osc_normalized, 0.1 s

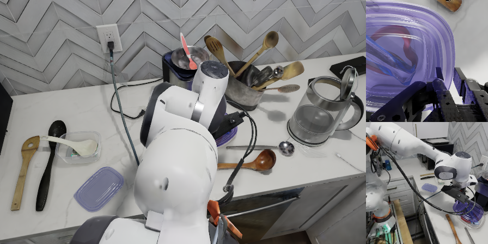R 500 -247 115, 17 5 -98, -31 95 0, 21. Camera -1 -39 865, 59 -20 -78, -31 -95 0

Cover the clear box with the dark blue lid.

[0.005, -0.015, -0.002, 0.000, 0.001, -0.005, 1.00]
